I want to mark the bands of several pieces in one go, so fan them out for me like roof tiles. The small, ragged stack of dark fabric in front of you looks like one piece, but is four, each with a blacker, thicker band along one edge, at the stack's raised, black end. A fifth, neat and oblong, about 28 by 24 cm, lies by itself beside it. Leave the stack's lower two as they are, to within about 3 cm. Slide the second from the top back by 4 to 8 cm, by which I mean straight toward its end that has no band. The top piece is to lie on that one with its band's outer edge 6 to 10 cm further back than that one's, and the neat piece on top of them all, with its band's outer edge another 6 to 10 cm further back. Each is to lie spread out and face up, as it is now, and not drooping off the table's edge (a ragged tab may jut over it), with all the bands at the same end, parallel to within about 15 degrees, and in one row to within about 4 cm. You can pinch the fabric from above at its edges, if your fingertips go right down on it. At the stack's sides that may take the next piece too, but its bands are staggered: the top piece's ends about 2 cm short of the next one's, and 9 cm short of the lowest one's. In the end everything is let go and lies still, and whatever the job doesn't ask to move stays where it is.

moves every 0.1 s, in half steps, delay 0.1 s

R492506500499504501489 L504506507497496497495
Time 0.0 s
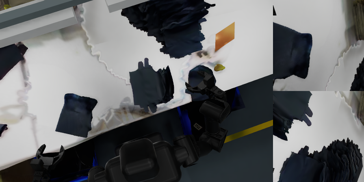C579 R584798329448559562576498565094e615809232 L387797230503557582600499496094e433791124

R480514499500508503489 L508510515494492497495
R472516499500508503491 L512510522494494497500
R473516497498508504500 L513510523494494497500
R477512499500508503500 L512508519494494497500
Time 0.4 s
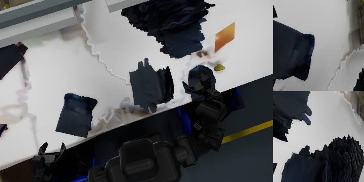C579 R581801329451558564579500561083e612811232 L388799233500560580600497502090e430792126

R476512497500508503483 L510506518497494497494e477496510
R473514497500508503483 L509506519497494497494e477490507
R472516499498508504486 L508510515493494495495
R468516497497508506495 L508510517494494497500
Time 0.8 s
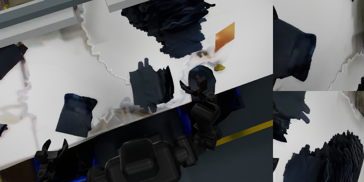C579 R578803329455557569584500555067e604816233 L391801236498563577600494507084e425793130

R463518498497508506500 L507508520496494498500
R462520499497508506500 L510508520496492496500e469494517
R462520499497506506500 L509504522496492496500e472474501
R477514502 L502508509494494497500
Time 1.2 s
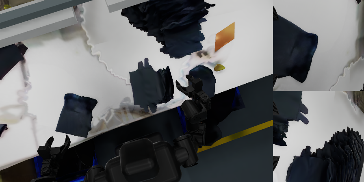C579 R572807329458557571587504549066e592822235 L392803240495566575599492513084e419793134

R479514500500504503482 L504510510494496497494
R480516499500510503482 L508512515496494496494e486454478
R472516496498508504487 L509514516495494494495e485440471
R469516498500506506495 L509520510490494495500
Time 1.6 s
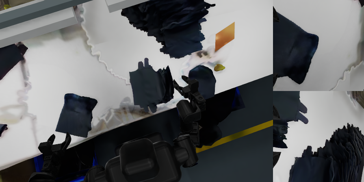C579 R568810328461556573590505544050e583824234 L394804243493568573598490518078e415787133

R473518500498508504500 L509516513492494497500
R472516499498508504500 L511514515493494495500
R470516500498508504500 L509514516495492494500e479460497
R477512499498508504500 L508512512496494496500e485466498
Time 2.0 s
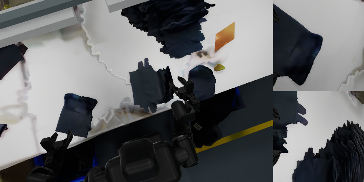C579 R563814328465556575592508538049e574826232 L395806247491571570596488524078e411779132

R477512499500506503482 L511516509493496495493
R477516499500508503482 L511514515493494495493
R475516499499500501487 L510514518493492495495
R485510498500498500495 L507510510
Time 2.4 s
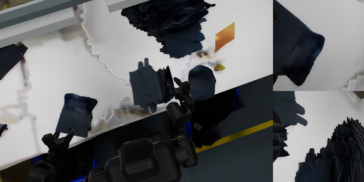C579 R559816329467556576593509534032e568827229 L397809250490574566595487529071e408774132

R496504498 L504506502
hold
hold
hold
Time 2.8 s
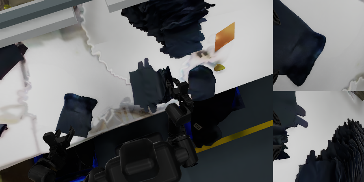C579 R558817328466556576593509535031e568827227 L397809250490575566595487530071e406772134

hold
R489506499500500503500 L504506507497498500500
R479510500503496503500 L506510513496494498500
R487506498 L508508509
L504504502
hold
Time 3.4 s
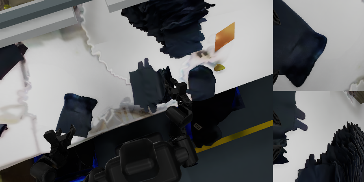C579 R556818328464554576593510537031e570827224 L398811252489576564594486532071e404771135

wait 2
R496510504506498503491 L504502507499498499500
R488518508511494506491 L506506513497494497500
R490522507514494506493e548494427 L508510512494494497500
R491522508514496506500e542490427 L508512512494494497500
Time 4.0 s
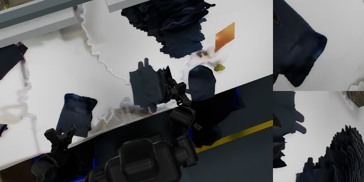C579 R552821330459549577590511542023e574826217 L399812254488577562592486536071e402769137

R491524508512496508500e537488434 L508512515494494497500
R501522504507498505500e529490458 L505508509
R497522500500502503500 L507510510497494497491
R480514499500502506500 L508514517494490497491
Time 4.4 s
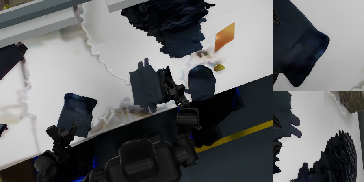C579 R551824331457544579590511543022e578825209 L400813256486579560590485541070e399767141

R469514496500502508500 L514518522493492495493
R475516496500504506500 L513516521493492495500
R475516496500504506500 L512516519493490495500
R480512496 L508512515494494497500
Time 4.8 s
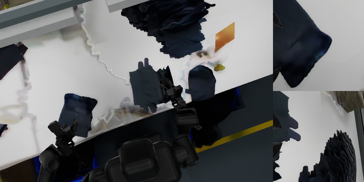C579 R545826331457541581590516540022e579824205 L403816261485582555587484548063e394764146

R480514496498500504500 L507510510494496497494
R475512499500502506500e512496489 L505510512494492497494
R472516496500504506500e511494488 L508512515494492497500
R472516496500502506500 L509512516494494497500
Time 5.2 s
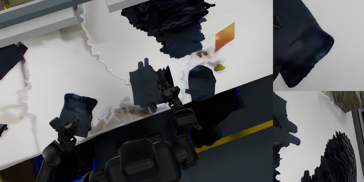C579 R541827330457539582590519538022e579824203 L404818263484584551584484552058e391762152

R471516494498502507500 L508512515494494497500
R472516496498504507500 L508512515494492497500
R470516497500502506500e512496492 L508512515496492498500
R476514497498502504500e519496497 L505508512497496497500
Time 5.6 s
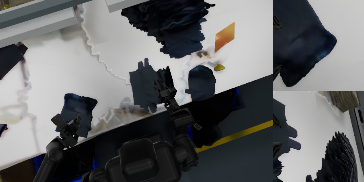C579 R535830330457537583590524536022e579823200 L406820267483586547581484557057e388759159

R478514496498502504500 L507510510496494496495
R472514496498502504500 L505512517494492497495
R471518494497502506500e511498501 L510514518494492497500
R470514497497502506500e522496504 L508512517494492497500
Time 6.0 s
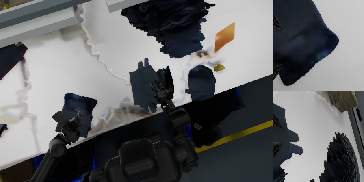C579 R530832329458536583590528534022e580823200 L408822270483588544577484562053e386757165

R475518496497502503500 L509514516494492497500
R469514496498502504500 L508512517494492497500
R476512497 L505510512494494497500
R480510496494500500500e529500520 L505510514494492497494
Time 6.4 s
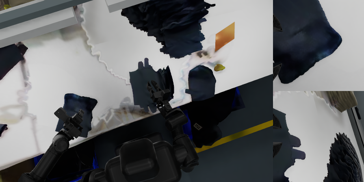C579 R525834328458536583590530532022e582823201 L409825273483590539573485566053e384754173

R485508498490500498500e536502534 L507514520494490497494
R484506501490498495500 L510516523493490498495
R483508499490500495500 L510516520492490497500
R483504499490500495500e508506533 L510516520493490495500
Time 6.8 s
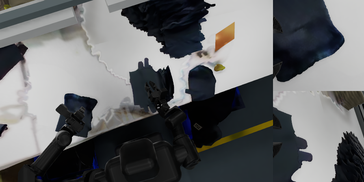C579 R523837328460544581591530529022e585823206 L412828277483593533568486572047e384751182

R486500499494500497500e525500534 L505510514496494498500
R491502502495498494500 L506508516496494498494
R487508498489498494500 L509510522493490495494
R490502504489500494500 L510512526493490495500
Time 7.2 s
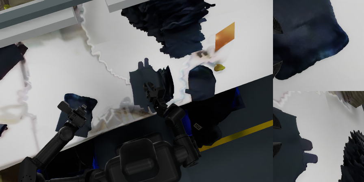C579 R520838327462551577592528527022e586824212 L414830281484595528563488577043e384750190

R490502504489500494500e506504548 L509512525494490497500
R490502504489500494500e514500552 L509514525494490497500
R496504504493498495500 L505510517497492497500
R490502501492498497500 L505508517497492497494
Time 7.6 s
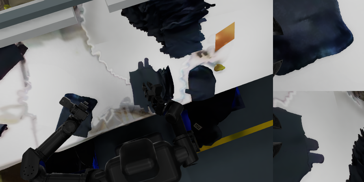C579 R518839327463558573593527525022e584825220 L416833285485596523557489581041e385749200

R494508500488500492500 L509512522494490497495
R490502504489500494500e503498548 L511512525493490495500
R490504504489500494500e516494550 L510512523493490495500
R491510502488498492500 L509512525494490497500
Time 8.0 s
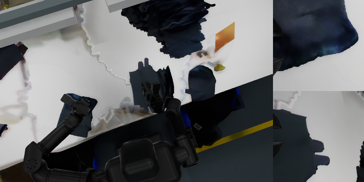C579 R517840326467566567594524523022e582826227 L418836289486598517550492586037e387749206

R490504501492498497500 L506508519497494497500e506520522
R493502504493500495500e508494536 L505510517497492497500e505526517
R492506500488500492500e513490547 L509516519494490497500
R489508502486498491500 L512518522493490495500
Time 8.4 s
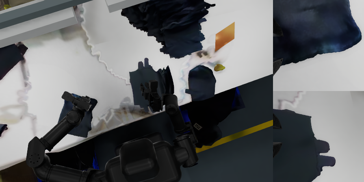C579 R515841325469573561595522522022e582825234 L420838292487598513545494589037e389752212

R487508504488498492500 L510516523496490496500
R487506501488498495500e508488544 L506514522496490496500e512530522
R486506499486498494500e519482551 L509516519494492497495e510536520
R493510501485500489500 L509522519496492496500
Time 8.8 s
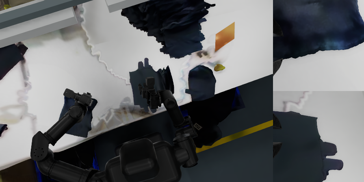C579 R513843325473580553596519520022e582823243 L421842296490599508538497592035e392756218

R486510499486498491500 L509522519496494496500
R486508499488498492500e509480549 L506522519496492498500
R489506499489500494500e527474548 L506516516496494498500e512530516
R493508501486500491500 L506516513497494497500e511534509
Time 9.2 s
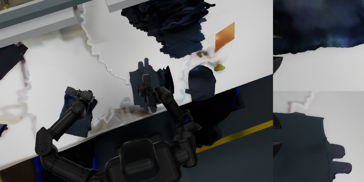C579 R511844324477586545597516519022e584818254 L423846299491600504534500594032e395760223

R487510498482498489500 L506518513499494496500
R491510502485498486500e539430586 L508516515497494497500
R491508502488498489500 L505512514497494497500
R490510501485498489500 L502506509e506522503
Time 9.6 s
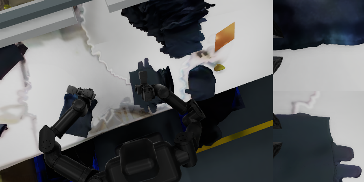C579 R508846323482592534598512518022e590807267 L425849302493600501530501595032e397765225

R489510499485500489500e501444558 Le502524496
R494506505488500489500
R493508501486498491500
R497506503490500492500e494464532 L494498503
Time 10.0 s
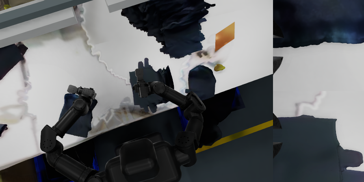C579 R506848322487597522598509518022e589799277 L425850302494600501530501595032e397767225

R496504504493500493500e494466529 L493498501
R497504503492500494500 L496498501
R494504503492500494500
R497506503492500494500 Le502514496
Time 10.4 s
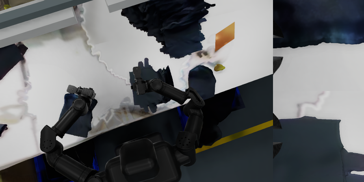C579 R504849322491598516598506518022e587793282 L425850302494600501530501595032e397767225

R497504503492500494500e489470523 Le502514496
R497504503493500495500e490466525 L501504499
R497502506495500494500
R501504504495500494500
